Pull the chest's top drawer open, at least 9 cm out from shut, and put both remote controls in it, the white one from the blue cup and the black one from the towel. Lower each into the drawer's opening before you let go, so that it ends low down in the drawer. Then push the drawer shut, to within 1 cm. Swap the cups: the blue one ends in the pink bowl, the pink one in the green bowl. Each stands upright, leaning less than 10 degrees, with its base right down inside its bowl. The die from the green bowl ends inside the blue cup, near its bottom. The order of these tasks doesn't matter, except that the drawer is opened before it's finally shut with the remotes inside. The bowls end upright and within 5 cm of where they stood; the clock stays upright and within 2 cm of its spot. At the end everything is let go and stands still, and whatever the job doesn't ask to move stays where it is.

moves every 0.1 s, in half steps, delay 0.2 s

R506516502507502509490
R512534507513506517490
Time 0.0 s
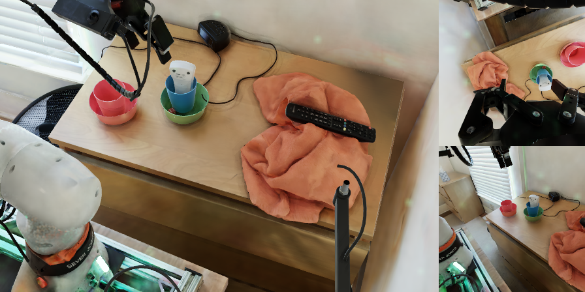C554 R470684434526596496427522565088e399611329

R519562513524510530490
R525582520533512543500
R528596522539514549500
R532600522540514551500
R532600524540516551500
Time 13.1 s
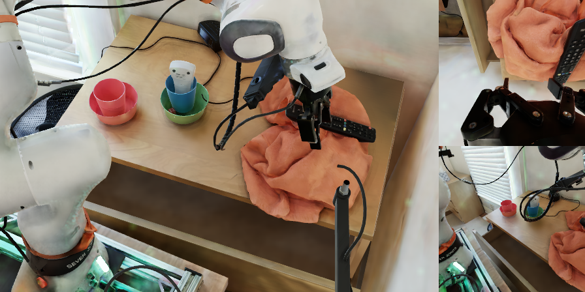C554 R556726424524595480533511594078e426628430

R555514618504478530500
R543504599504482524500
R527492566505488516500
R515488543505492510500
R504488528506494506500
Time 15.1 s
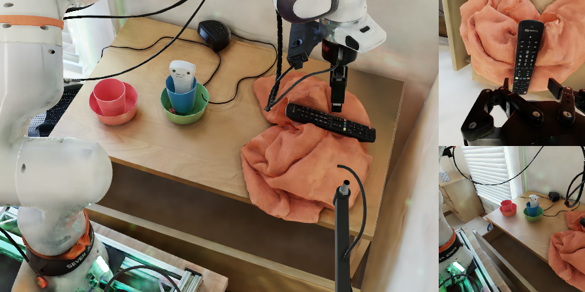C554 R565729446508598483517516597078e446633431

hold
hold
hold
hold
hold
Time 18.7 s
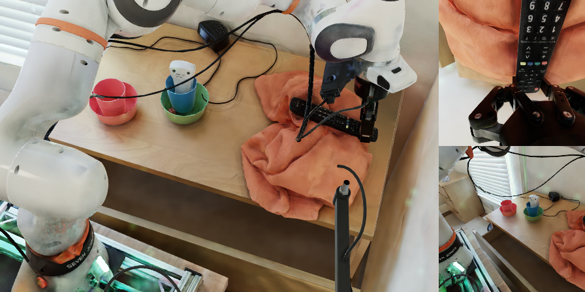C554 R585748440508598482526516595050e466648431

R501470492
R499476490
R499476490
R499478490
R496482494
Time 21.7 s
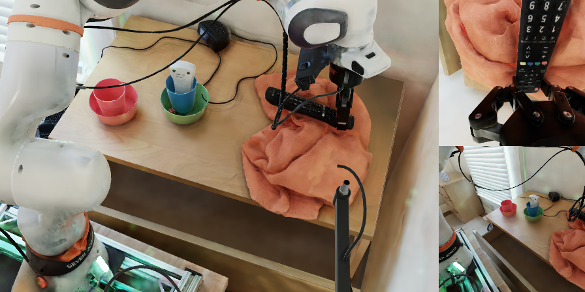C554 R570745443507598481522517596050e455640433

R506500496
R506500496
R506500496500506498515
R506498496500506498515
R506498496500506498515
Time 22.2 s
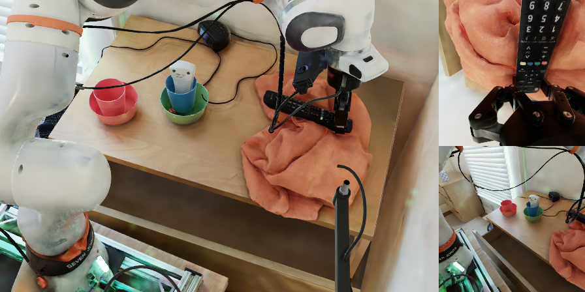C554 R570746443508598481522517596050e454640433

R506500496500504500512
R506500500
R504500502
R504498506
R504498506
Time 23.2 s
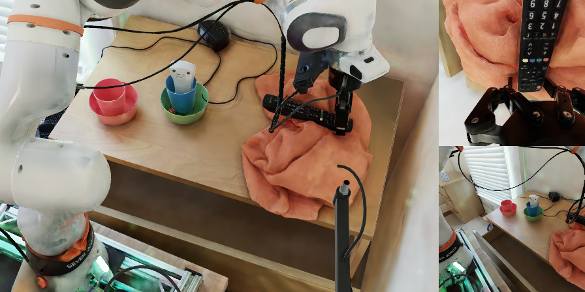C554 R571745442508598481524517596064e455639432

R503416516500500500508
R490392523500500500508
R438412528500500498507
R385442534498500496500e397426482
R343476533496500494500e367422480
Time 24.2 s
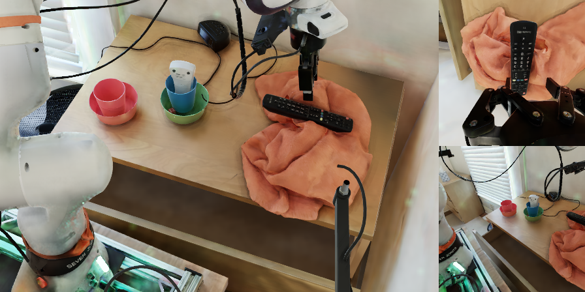C554 R545729454514597478524518595072e432625428

R439494489e450470466
R473494486e478476472
R491492485
R499490488
R499488492
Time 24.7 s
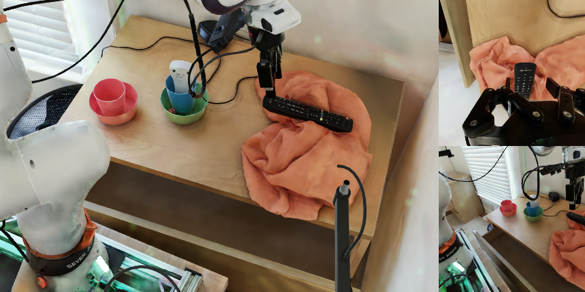C554 R532730455518596476524519595072e420621424

R498490494
R496492496
R494494498
R492498499
R496498502
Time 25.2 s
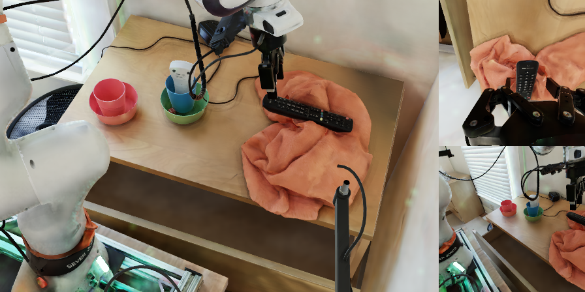C554 R533728454517596478525517595072e420620422

R498500500
hold
R504500498
R504500498
R504500498
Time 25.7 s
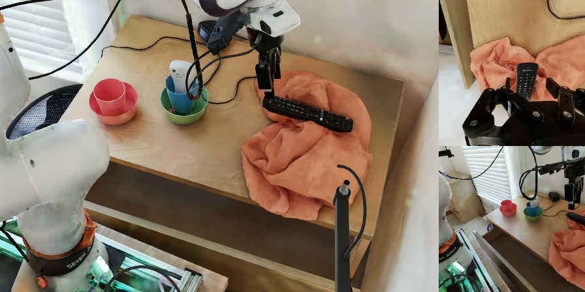C554 R532728454517596479525516596072e420619422

R504500500
R504500500
R504500500
R504500500
R508518499
R514536499
R516554497
R516566495
R515566493
R510564495
R506558496
R504552498
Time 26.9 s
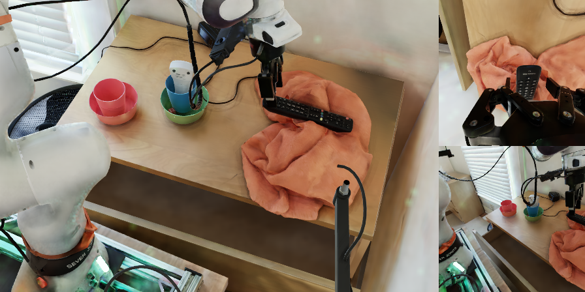C554 R533736453518596478524517595072e423621424

R504540498
R504528500
R504520500
R504518502
R504516502504502502460
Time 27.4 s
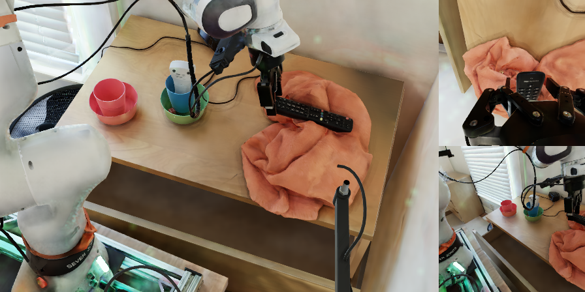C554 R533741453518596477525518595072e423623426

R504516502504502502460
R504514500502500502460
R506510500500498502460
R502508500498498502460
R502506500498500502460
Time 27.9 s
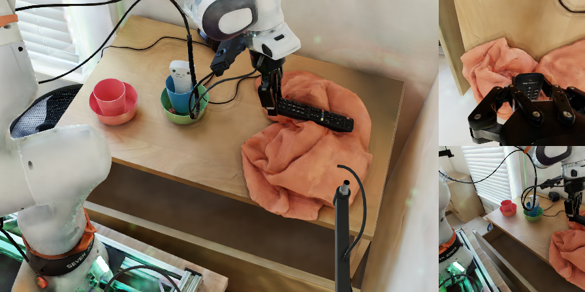C554 R534742453518596479526516595052e424624427

R500504502500500502460
hold
hold
hold
hold
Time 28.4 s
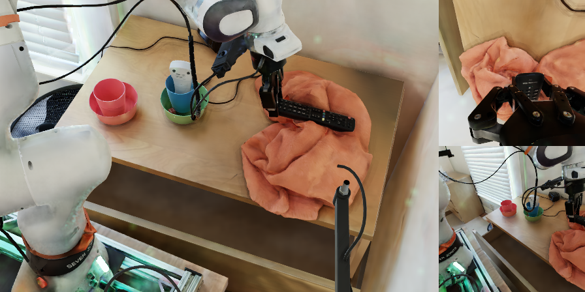C554 R534743453518596479525517595052e424625428

R498476500
R498452500
R496422500
R498396500
R494392502e482446445
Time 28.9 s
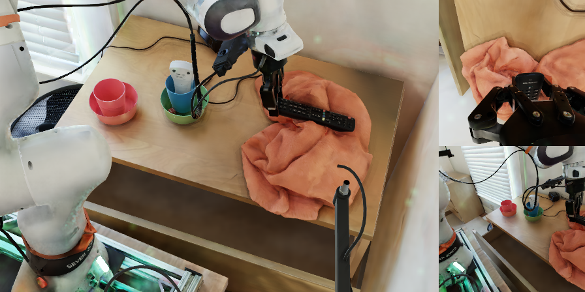C554 R534741453516596478526517595052e424624427

R490402501e488444441
R486432499
R486456497
R488472495
R488478495
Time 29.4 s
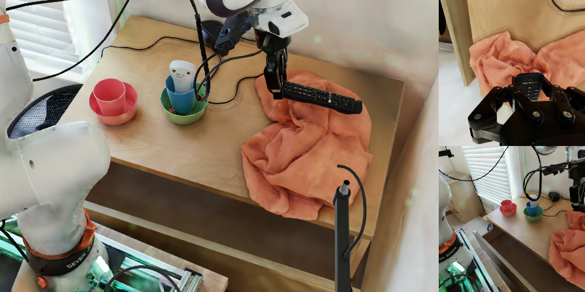C554 R535728454517596478523517596052e421621424

R488480493
R490480493
R488482495
R488488497
R490494497
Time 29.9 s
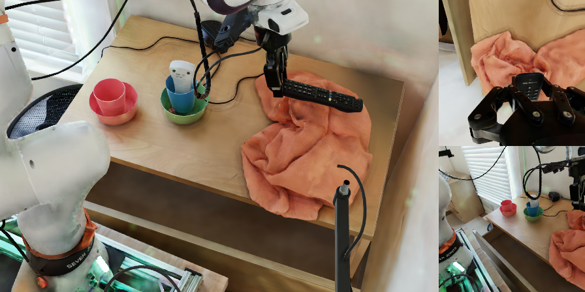C554 R535726453518596478525518595052e421619422

R494498498
hold
hold
R506502500
R506502502
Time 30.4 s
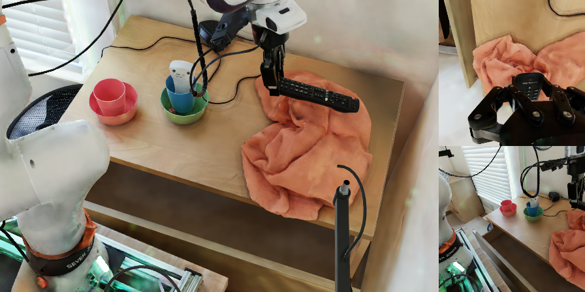C554 R533725453515597479525516595052e422616419

R506502500
R506502500
R508502501
R506502500
R506502498
R504502498
R504502498
R504502498
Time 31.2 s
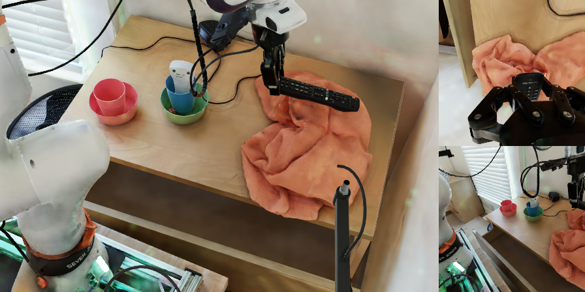C554 R533725453516597480525516596052e422616419

hold
hold
hold
hold
hold
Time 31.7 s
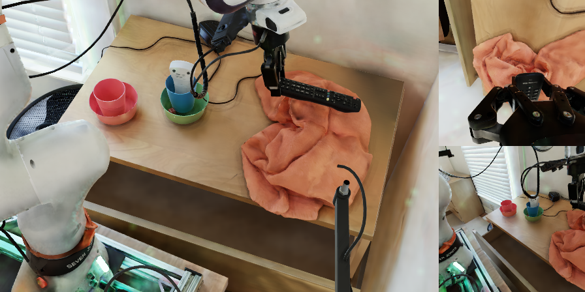C554 R534725452517596478525517595052e421617420

hold
R502500474498508498490
R504502444496514496490
R508506396494522494490
R508508358490528493490
R506508336491534491490
R504508330489536491490
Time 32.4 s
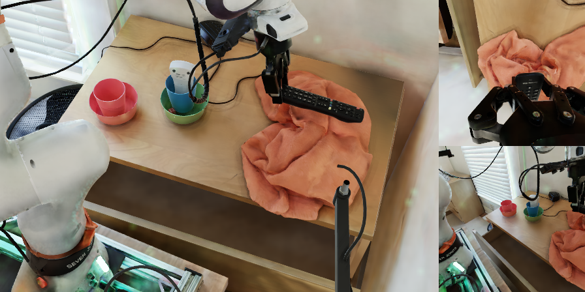C554 R535726442517595475534518592052e421617420

R502510330489534491490e488496493
R500510334489534491490e494498496
R482526340494526500490
R467540347499520508490
R437566373508504523490
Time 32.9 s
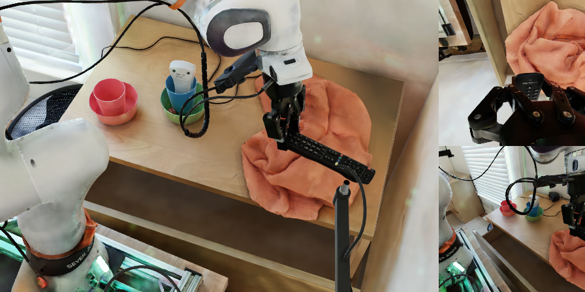C554 R537729411514593466555521581052e421616418

R415588400519490538490
R396604442533476549490
R385612478544470555490
R381616503552466560490
R384610518554464558490
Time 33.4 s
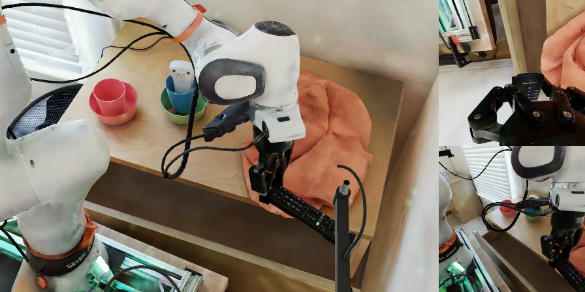C554 R523742390497595468549529582052e428612413

R420576522545474541490
R446574524552486528490
R460584525559498518490
R466590524553484512490
R475586512544468503490e578532508
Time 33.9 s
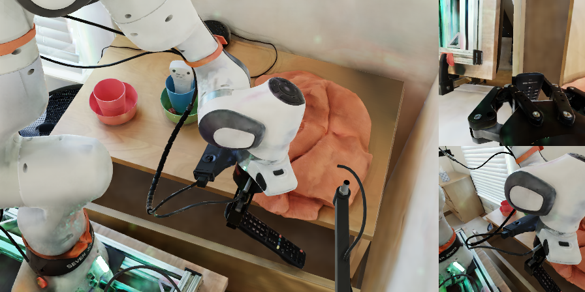C554 R508760391474596492531516594052e446607401

R482568505527450494490
R485552507515438489490
R485540513509432487490
R483534517507428484490
R481532513507428484490
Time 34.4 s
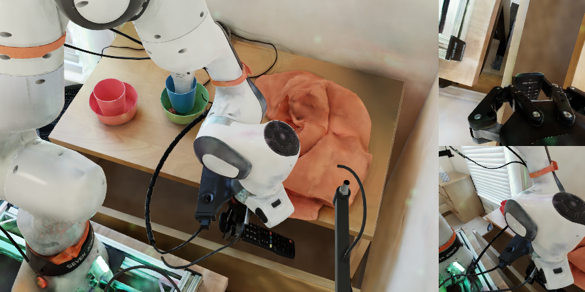C554 R505772392476597501503499600052e457611402

R479532507507428486490
R480530501507430486490
R482530499507430486490
R484530499507430486490
R482530499507428488490
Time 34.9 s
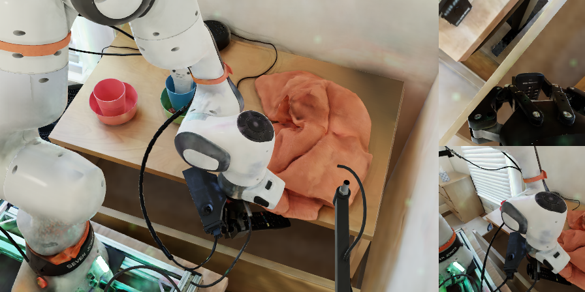C554 R504778395487599495458499591052e458614406

R482532499505432488490
R482536501505436488490
R479550507503456492490e588544478
R483562515504474494490e593560491
R491556513504488498490
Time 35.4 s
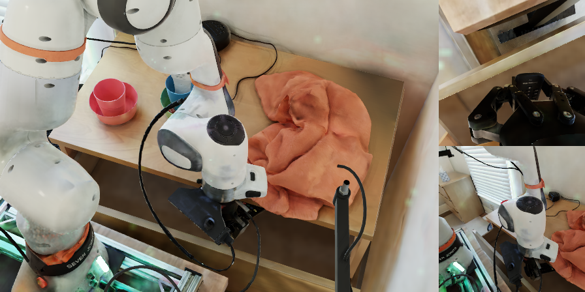C554 R500784395499600494425503566052e465619407

R495562514506480498490
R497564516508470497490
R492568522512458495490e482562587
R490568523513452493490
R491558519511456493490
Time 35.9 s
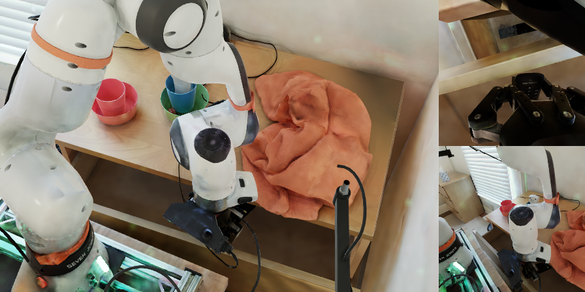C554 R498794396501600498417501556052e472628411

R493548516508462495490
R499530512506474494490
R505514510506486494490e480516527
R507502509506492494490e483504515
R507496509506496496490
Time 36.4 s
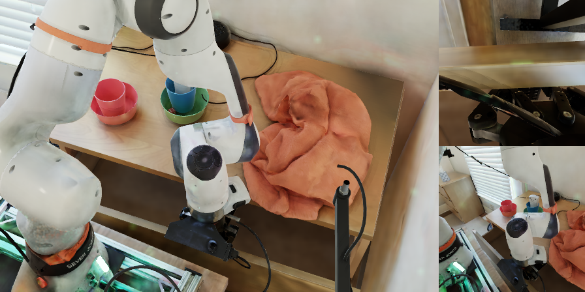C554 R496803398502600502407501538052e469636422

R503496510506496496514
R501496510506496498513
R501496508504498498513
R500496504502498498510
R498496504
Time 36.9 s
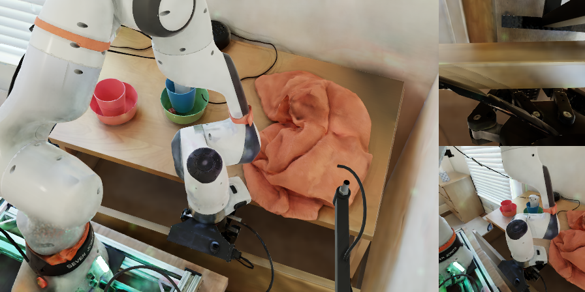C554 R497803399503600504407502536065e467637424

R496496504
R496496502
R496496500
R496496498
R496496498
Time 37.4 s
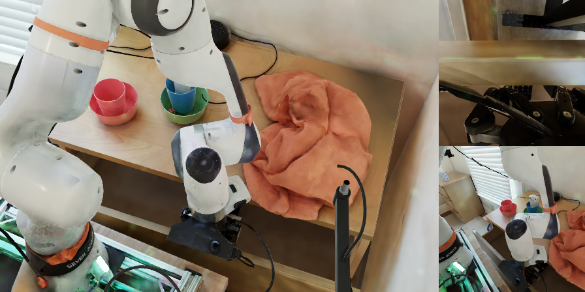C554 R497803399504600504406502535065e467637424

R496496498
R496488498
R498480498
R500480500
R500484500e488486497
R500488500e490490499
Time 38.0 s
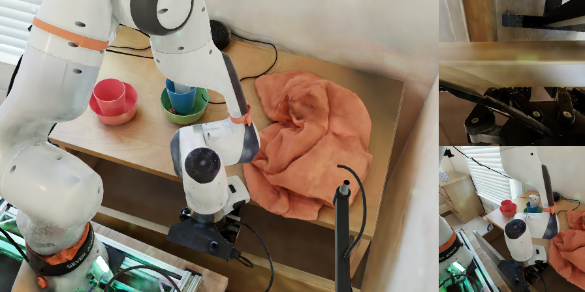C554 R497802399504600504407502536065e467636424

R500494498
hold
hold
hold
hold
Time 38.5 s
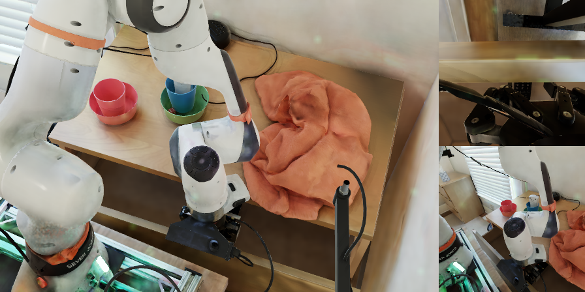C554 R497801399505600504407503536065e466635423

hold
hold
hold
hold
hold
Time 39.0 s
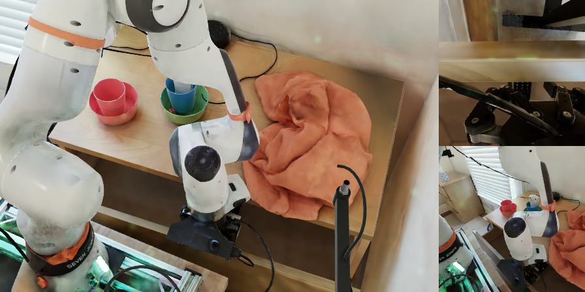C554 R497801399504600504407502535065e465634423

hold
hold
R500472500
R498444498
R498406496
R500376496
